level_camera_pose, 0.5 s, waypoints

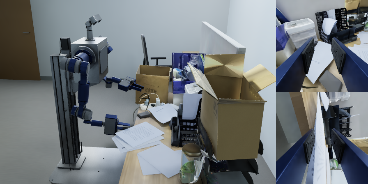R -74 906 1727, 99 13 0, 13 -98 -16, 29. L 25 699 1991, 89 17 -43, -45 16 -88, 31. Camera 940, 0 34 94, 100 0 0
R482726682599513500513402484029 L506675748589517457455516412031

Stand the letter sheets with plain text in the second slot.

R482722681599513500513402484000 L506675747589516457455517412029
